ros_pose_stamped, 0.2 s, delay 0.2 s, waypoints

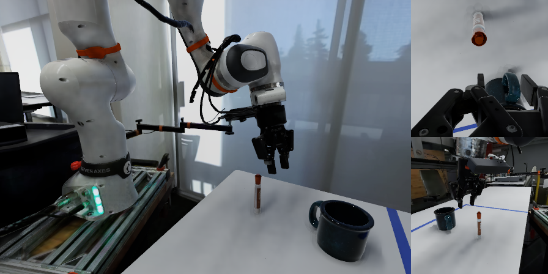R 461 59 150, 21 -20 -96, 72 70 1, 50. Camera 357 -493 399, -16 94 -30, 99 17 0
pose: {position: {x: 0.4605, y: 0.0591, z: 0.1503}, orientation: {x: 0.386, y: 0.911, z: -0.052, w: 0.135}}
gripper: {position: 0.0499}

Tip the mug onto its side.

pose: {position: {x: 0.5436, y: 0.0424, z: 0.1155}, orientation: {x: 0.449, y: 0.866, z: -0.103, w: 0.197}}
